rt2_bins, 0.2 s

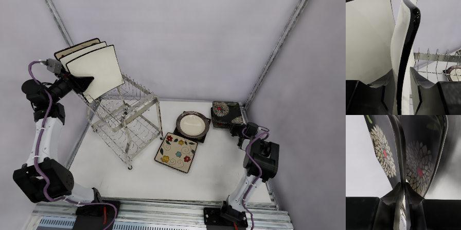R 511 -401 72, 91 3 -42, -42 -2 -91, 5. L 441 351 457, 84 -51 18, -52 -85 -1, 23. Camera -99 -57 874, 64 3 -77, 6 -100 1

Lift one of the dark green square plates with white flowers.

0 123 131 155 128 134 129 255 118 133 127 128 128 128 188
